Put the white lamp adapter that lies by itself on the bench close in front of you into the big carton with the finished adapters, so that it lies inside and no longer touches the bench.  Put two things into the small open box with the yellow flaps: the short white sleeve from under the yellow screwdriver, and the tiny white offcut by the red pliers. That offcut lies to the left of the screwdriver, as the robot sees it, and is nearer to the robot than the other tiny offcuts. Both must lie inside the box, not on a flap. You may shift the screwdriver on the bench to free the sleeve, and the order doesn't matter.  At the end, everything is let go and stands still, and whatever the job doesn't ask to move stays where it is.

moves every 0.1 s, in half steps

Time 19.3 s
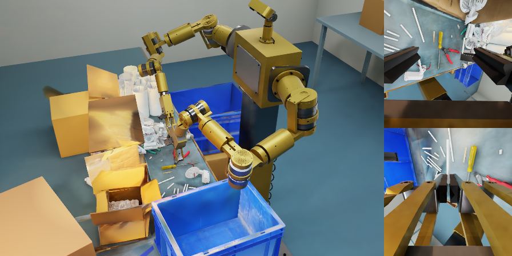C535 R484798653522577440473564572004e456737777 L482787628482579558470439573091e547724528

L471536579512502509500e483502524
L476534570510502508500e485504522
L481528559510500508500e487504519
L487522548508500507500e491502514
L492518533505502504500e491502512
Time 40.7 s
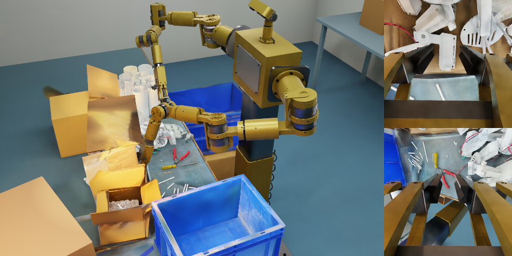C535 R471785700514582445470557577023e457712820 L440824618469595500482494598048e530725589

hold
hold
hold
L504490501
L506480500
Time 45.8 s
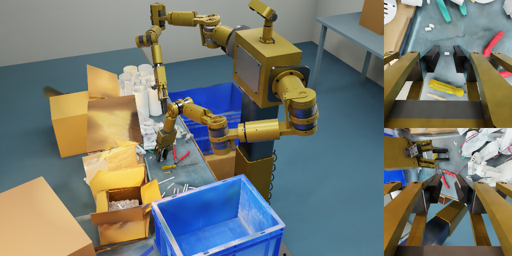C535 R471785700514582445470557577023e457712820 L465830663481594528583501556025e531729589

L501502503
hold
hold
hold
L500502500500500500475
L500500500500500500475
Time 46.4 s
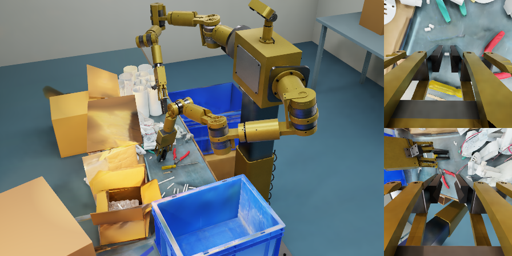C535 R471785700514582445470557577023e457712820 L465830663480594528583501556011e531729590

L500500500500500500487
L500500500500500500494
L500500500500500500494
L500500500500500500494
L500490500
L500480500
L500476500
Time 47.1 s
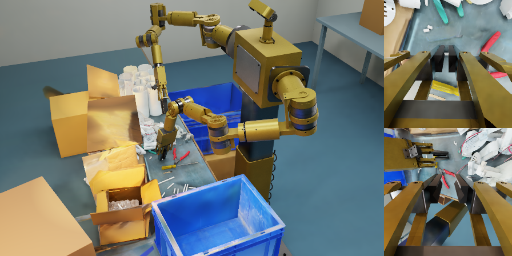C535 R471785700514582445470557577023e457712820 L466828664481594528584501555007e530728589

L498476499
L498476499
L498474499
L497474501
L497474501
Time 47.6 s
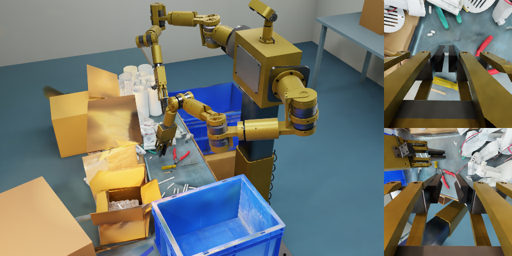C535 R471785700514582445470557577023e457712820 L466823664481594528584501555007e530725588

L498486499
L498496499
hold
hold
L497494484500496500494e498496487
L493476442497488497494e494482459
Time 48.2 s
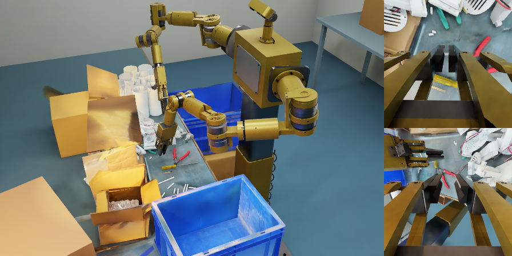C535 R471785700514582445470557577023e457712820 L466820661481594527582500557007e529722584

L488450383492476493494e491462424
L486422335490466492494e495442392
L495396300489458494494e507428364
L506374274489452496494e527420346
L525362262487448500494e548418341
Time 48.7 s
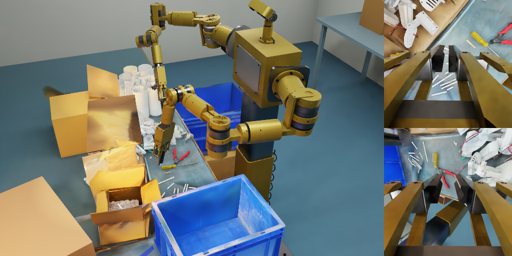C535 R471785700514582445470557577023e457712820 L468796612481598509555503583007e532707555

L543360267490448505494e568424344
L561370282491450507494e585434356
L570386304490452509494e589448379
L567406339491460512494e584466405
L556432382494470511494e570480432
